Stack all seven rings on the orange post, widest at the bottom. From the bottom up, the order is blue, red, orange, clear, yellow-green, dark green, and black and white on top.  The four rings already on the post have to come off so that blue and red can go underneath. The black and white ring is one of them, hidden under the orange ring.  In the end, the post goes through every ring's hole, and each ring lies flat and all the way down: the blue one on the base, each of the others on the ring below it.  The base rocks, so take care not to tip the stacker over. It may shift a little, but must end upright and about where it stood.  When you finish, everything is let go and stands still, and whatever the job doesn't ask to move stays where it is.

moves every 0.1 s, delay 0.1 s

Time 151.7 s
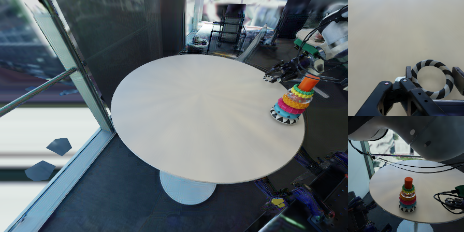C546 R628602419418557497496500600061e651498324

R492419442499495499490
R493416440499495500490
R493416440499495501490
R493421436499495501490
R492426432498495501490
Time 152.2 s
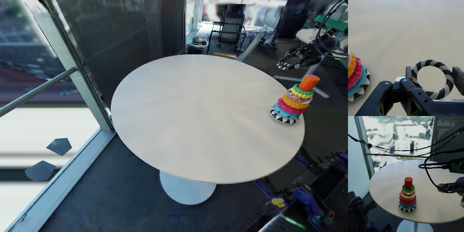C546 R625571400419558491488499599061e648473307

R490440424498496500490
R488452418498497500490
R487470415498498500490
R487484416
R490498430499500500490
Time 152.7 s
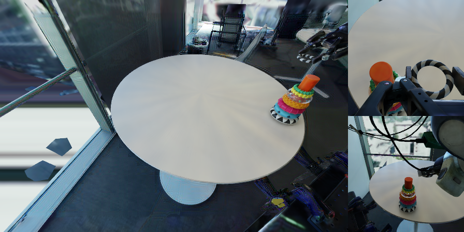C546 R621558375419557486483501599061e647458288

R493506443
R497510464
R500512481
R502508494
R503503501
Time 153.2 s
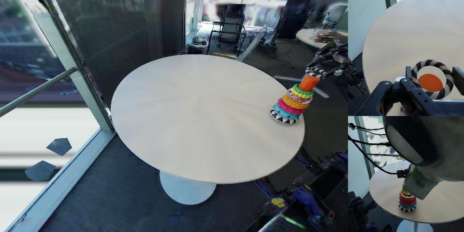C546 R618563359419556485483502598061e647453276

R503499505
R504496507
R504496507
R504495507
R503495506
